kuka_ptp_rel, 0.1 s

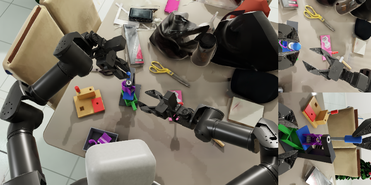R joints -95 -57 128 -113 -75 -11 -4, 489 -47 130, 51 75 -42, 82 -57 0, 55. L joints -79 30 -59 -86 15 50 -82, 535 23 262, -5 -60 -80, -100 7 1, 19. Camera 32 -48 1164, 42 2 -91, 7 -100 1

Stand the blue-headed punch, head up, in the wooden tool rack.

R: GRIP(54.0)
L: PTP_REL {A1 -0.63, A2 -0.10, A3 0.05, A4 0.08, A5 0.05, A6 0.20, A7 -0.17}
L: GRIP(0.0)
